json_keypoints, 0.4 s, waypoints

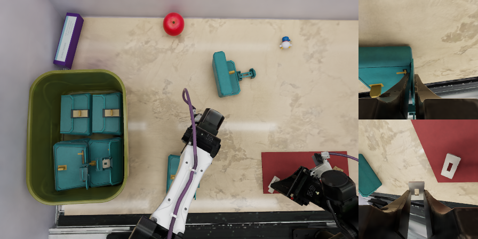R 184 -142 81, 33 42 -85, -42 -74 -53, 22. L 262 112 61, -11 -9 -99, -6 -99 10, 3. Camera 307 199 870, 12 -4 -99, -1 -100 4
{"right": {"points": [145.1, -191.8, 182.7, 193.2, -126.0, 92.1, 175.7, -157.0, 70.0]}, "left": {"points": [275.7, 122.9, 179.5, 261.7, 100.6, 61.9, 263.2, 123.3, 59.6]}}

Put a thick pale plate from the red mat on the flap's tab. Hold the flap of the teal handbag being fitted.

{"right": {"points": [146.0, -176.5, 183.0, 193.8, -97.0, 106.3, 194.2, -112.2, 93.4]}, "left": {"points": [276.1, 124.9, 182.9, 264.3, 104.3, 64.8, 265.6, 124.1, 62.9]}}
